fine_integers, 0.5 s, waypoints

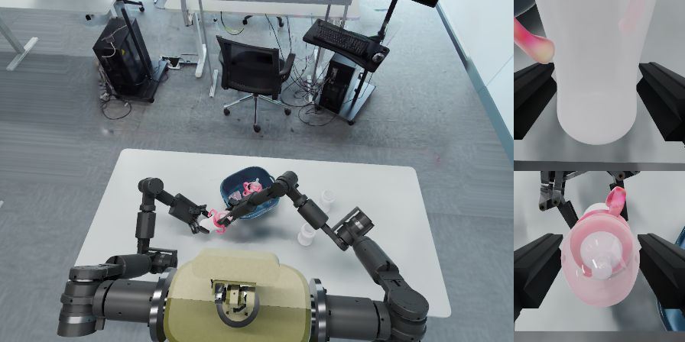R 386 125 167, -2 64 -77, 90 -32 -30, 58. L 383 202 71, -12 -64 -76, -99 8 9, 63. Camera -80 -42 1289, 53 3 -85, 7 -100 1
38607,12496,16662,-21176,-13402,-4528,5795,38251,20159,7060,17373,-18189,5425,6308

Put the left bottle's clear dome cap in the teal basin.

38704,10489,19032,-21207,-13409,-4543,1728,38229,20558,6850,17451,-18120,5363,2242
